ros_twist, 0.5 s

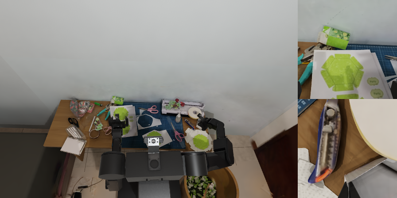R 430 -435 48, 37 34 -86, 68 -73 0, 1. L 442 232 187, 93 2 -36, 1 -100 -1, 99. Camera -197 48 1354, 57 -4 -82, -4 -100 2

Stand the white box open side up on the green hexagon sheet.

right_twist: {linear: {x: -0.004, y: -0.010, z: 0.007}, angular: {x: 0.00, y: 0.00, z: 0.00}}
right_gripper: {position: 0.000}
left_twist: {linear: {x: 0.000, y: 0.000, z: 0.000}, angular: {x: 0.00, y: 0.00, z: 0.00}}
left_gripper: {position: 0.099}
